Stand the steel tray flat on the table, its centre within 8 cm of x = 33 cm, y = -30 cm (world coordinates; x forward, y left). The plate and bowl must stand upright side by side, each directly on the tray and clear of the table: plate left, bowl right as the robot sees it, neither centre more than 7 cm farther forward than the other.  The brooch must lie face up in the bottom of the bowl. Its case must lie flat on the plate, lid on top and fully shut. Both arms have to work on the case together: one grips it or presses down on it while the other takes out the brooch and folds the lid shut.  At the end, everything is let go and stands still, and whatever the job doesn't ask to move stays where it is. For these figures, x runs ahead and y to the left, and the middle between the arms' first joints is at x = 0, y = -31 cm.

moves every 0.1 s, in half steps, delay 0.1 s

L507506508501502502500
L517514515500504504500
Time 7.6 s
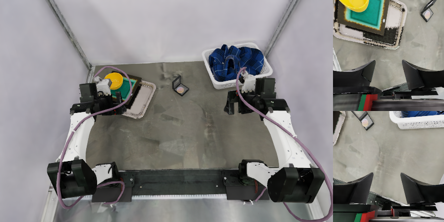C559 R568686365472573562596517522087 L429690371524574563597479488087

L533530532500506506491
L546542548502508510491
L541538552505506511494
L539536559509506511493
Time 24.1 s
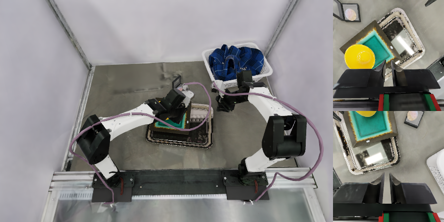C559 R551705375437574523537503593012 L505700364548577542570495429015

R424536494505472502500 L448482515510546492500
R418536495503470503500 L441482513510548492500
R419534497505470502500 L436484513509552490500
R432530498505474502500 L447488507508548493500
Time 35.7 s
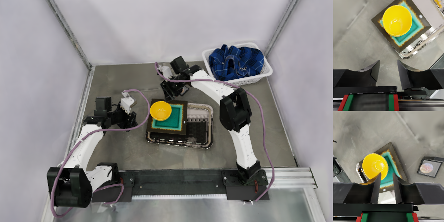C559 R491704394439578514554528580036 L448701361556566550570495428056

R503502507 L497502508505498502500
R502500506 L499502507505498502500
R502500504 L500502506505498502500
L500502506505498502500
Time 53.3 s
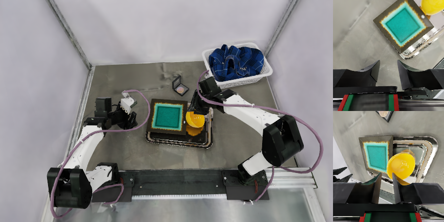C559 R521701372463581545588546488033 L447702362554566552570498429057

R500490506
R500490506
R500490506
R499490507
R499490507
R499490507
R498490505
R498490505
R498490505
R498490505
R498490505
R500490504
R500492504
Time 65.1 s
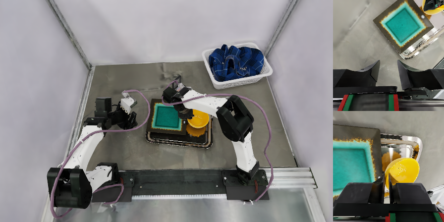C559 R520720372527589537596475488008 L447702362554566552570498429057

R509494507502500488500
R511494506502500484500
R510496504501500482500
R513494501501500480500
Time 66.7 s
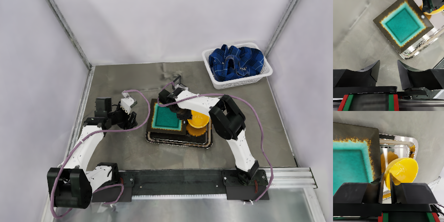C559 R521722372539585536592462489017 L447702362554566552570498429057

R502472506508500519506
R496470510507500517500
R492470512506500515500
R494474507503500514500
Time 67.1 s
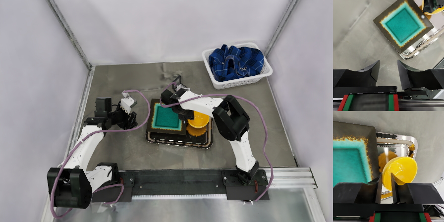C559 R522721372536586537593466488023 L447702362554566552570498429057

R494462507503500518500
R494450507505500522500
R492434507504498526500
R492428506505498528500
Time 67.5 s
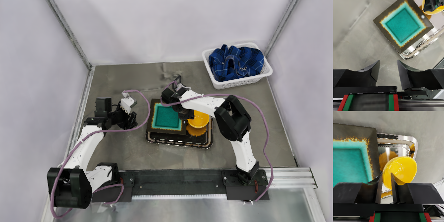C559 R521718372531587538595471488023 L447702362554566552570498429057

R493432503505498528506
R494436502504498526506
R496448502503498523505
R498458501501498519500
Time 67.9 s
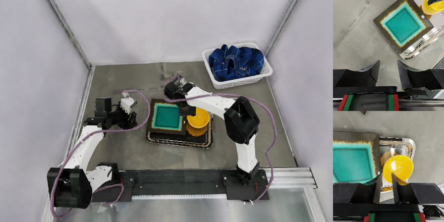C559 R520710373522589540597481487029 L447702362554566552570498429057

R497472499501498513500
R497478499500498511500
R498480501501496508500
R500480500501498508500
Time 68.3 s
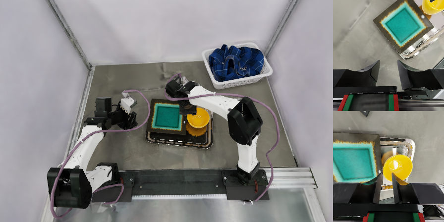C559 R520709373520590539598483487029 L447702362554566552570498429057

R500480500501498508500
R500480500501498508500
R500480500501498508500
R500480500501498508500
R501480502503498507500
R501480502503498507500
R501480502503498507500
R501480502503498507500
R501480502503498507500
R501480502503498507500
R501486502502498506500
R499496503
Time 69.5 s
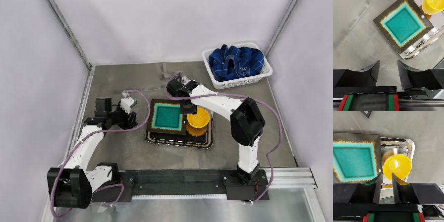C559 R520706373518590540598486488029 L447702362554566552570498429057

R496504502
R496506502
R496506502
R496506502
R496506502
R496506502
R496506502
R498506501
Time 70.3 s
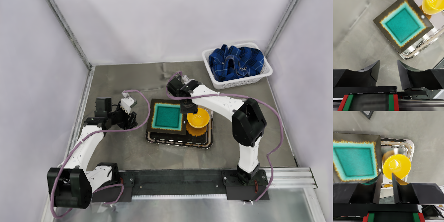C559 R520706373517590540598487488029 L447702362554566552570498429057

R498506501
R500504500
hold
hold
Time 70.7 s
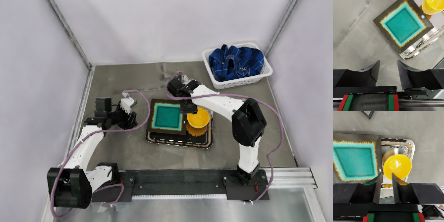C559 R520706373517590540598487488029 L447702362554566552570498429057

R499502509501496502500
R498504516501492502500
R496504538504480505509
R493502557507470508509
R490502575510460509513
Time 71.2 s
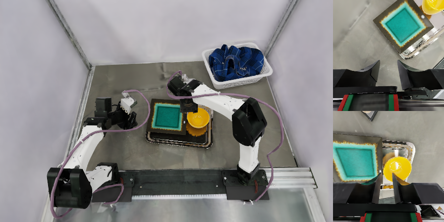C559 R520706376512590542599489494038 L447702362554566552570498429057

R485502584513454510507
R481502590515448511512
R477506592515446511508
R475510592513444512512
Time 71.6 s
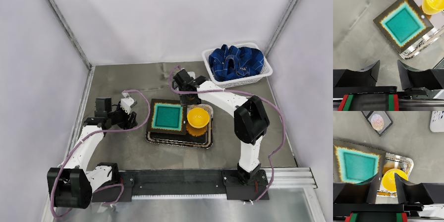C559 R520705388498587549599494513052 L447702362554566552570498429057

R472516591513442510507
R470516595513442510512
R463506599516442513508
R458494604519442516512
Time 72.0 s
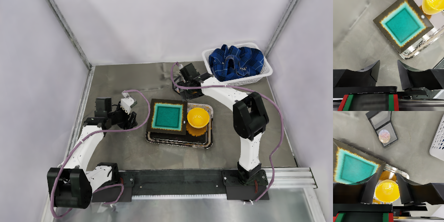C559 R520708400484586549593497536065 L447702362554566552570498429057

R461490605520442518508
R462494602520442518512
R465498599518442517508
R468500569514454514505
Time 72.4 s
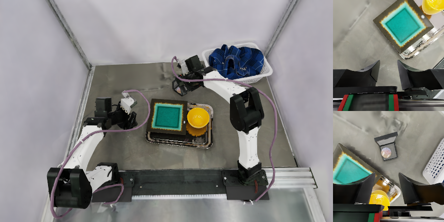C559 R519708414467581549582499557079 L447702362554566552570498429057

R465510557512460513505
R464518545511466511500
R464516543511472511500
R467524535507480508500
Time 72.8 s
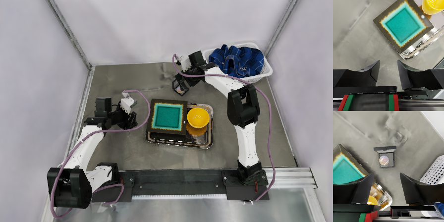C559 R517710421457578546573500569083 L447702362554566552570498429057

R472524527505486507500
R475522528506492508500
R476520527507494508500
R476518527507496508500
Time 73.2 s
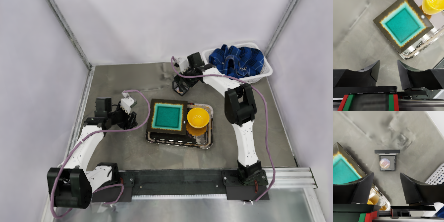C559 R515713422455578544570500571083 L447702362554566552570498429057

R479518524505496507500
R480524519502496506500
R481530516502496506500
R479526517502496506500
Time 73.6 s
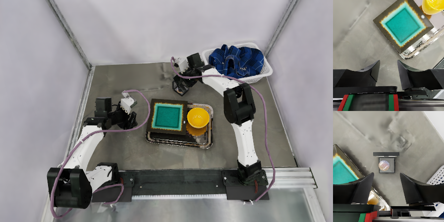C559 R515715423455577545570499571083 L447702362554566552570498429057

R482518518502496506500
R485516515502496506500
R484512513502496506500
R484508513502496506500
